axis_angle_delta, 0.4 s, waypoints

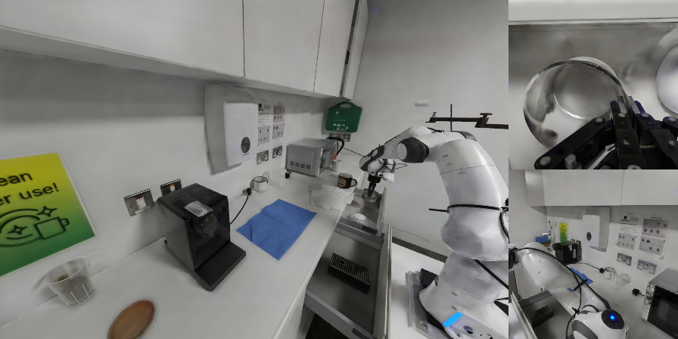R 311 -620 -47, -1 -2 -100, -2 100 -2, 6. Camera 292 705 544, 61 -71 -36, -76 -65 0

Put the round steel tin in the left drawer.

position: -0.6 18.6 2.0; rotation: 0.98 -0.19 0.03 1.5; gripper: 0.0
